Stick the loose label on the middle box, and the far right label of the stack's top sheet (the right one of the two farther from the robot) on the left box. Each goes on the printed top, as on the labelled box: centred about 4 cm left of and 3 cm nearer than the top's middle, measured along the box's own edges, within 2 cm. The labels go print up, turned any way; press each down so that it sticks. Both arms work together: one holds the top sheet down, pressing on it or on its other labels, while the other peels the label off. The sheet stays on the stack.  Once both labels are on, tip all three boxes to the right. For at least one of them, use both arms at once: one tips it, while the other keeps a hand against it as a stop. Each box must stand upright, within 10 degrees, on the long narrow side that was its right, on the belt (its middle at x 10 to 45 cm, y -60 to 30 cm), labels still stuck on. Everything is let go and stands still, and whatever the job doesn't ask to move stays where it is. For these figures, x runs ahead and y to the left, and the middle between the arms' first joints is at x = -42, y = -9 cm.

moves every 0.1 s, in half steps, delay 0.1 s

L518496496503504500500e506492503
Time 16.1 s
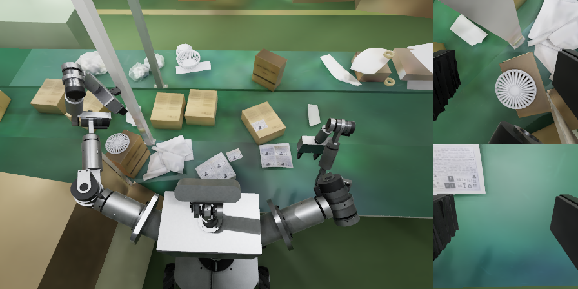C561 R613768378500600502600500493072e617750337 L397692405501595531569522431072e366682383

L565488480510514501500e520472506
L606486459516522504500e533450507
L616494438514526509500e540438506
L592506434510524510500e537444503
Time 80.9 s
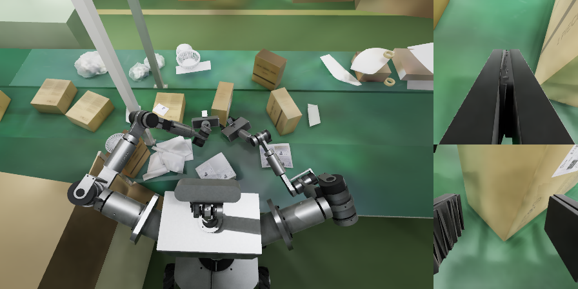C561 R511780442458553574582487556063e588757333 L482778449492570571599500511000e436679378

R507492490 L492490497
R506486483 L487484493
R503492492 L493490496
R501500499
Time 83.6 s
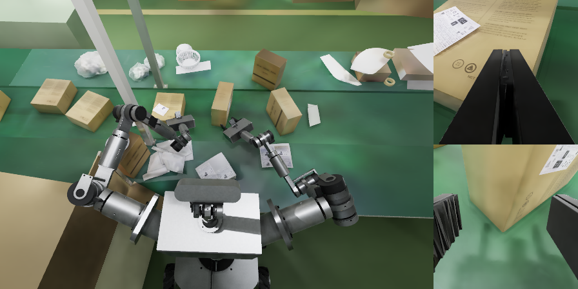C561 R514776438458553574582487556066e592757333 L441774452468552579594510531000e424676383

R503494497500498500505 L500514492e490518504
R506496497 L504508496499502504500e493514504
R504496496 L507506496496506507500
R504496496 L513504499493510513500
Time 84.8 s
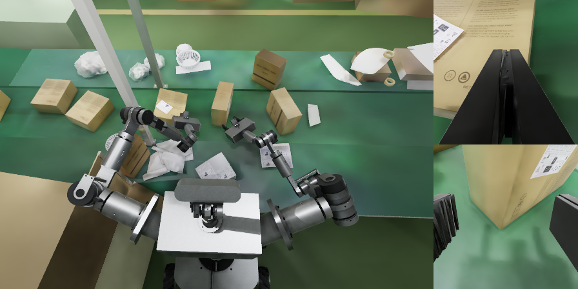C561 R516772436458553574582488556071e595758332 L449775452469551580590543508000e432678380

R504494496 L520506500493512518500
R506496497 L518508499496506510500
R504496496 L518510499
R504496496 L520510497
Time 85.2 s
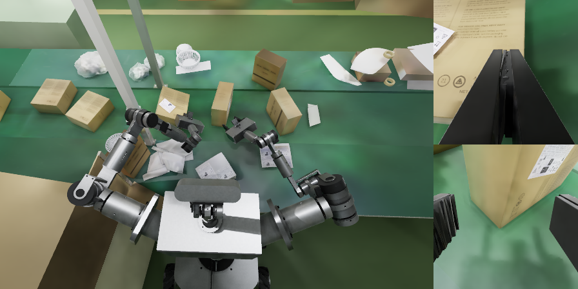C561 R517772435458553574582488556071e595758332 L453776452468551580587550502000e436680378

R504494496 L521508496
R506494497 L521510496
R504494499 L523512497
R504496496 L521510499
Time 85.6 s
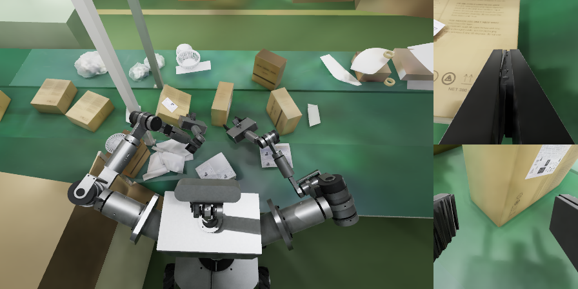C561 R518770434458553574582488556071e596758332 L457778452468551580587550502000e439684376

R504494496 L520514497
R504494496 L520514500
R503494497 L521516499
R504496496 L520518497
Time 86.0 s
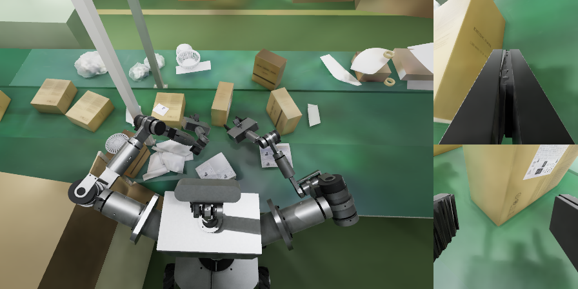C561 R519769434458553574582488556071e597758331 L461781452468552579587550502000e442688374

R504494496 L517518497e501530496
R506496497 L516520499e499532496
R506496497 L516524499
R504494496 L517514497
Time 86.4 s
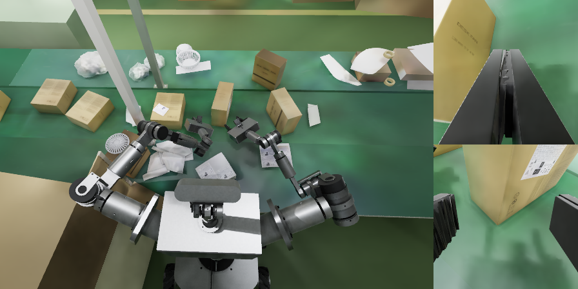C561 R520768433458553574582488556071e597758331 L465785451468552579587550502000e443694372

R503494497 L514502497
R503494497 L517498497
R504496496 L518496496
R504496496 L517494492e497506500
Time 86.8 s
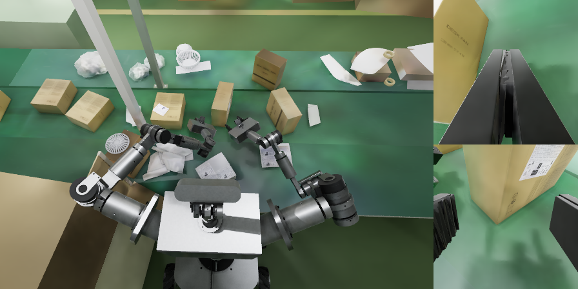C561 R520767432458553574582488556071e598758331 L469785451468552579587550502000e445697370

R504494496 L516490487e494502503
R504494496 L510490482
R506494497 L507486482
R506496497 L506484480
